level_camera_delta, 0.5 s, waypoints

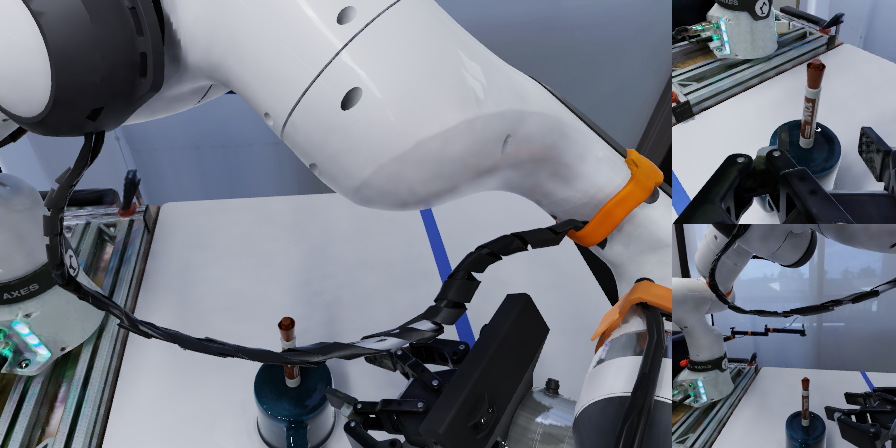R 18 451 264, -74 38 56, 60 0 80, 56. Camera 650, 0 68 73, 100 0 0

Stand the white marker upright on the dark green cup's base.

done
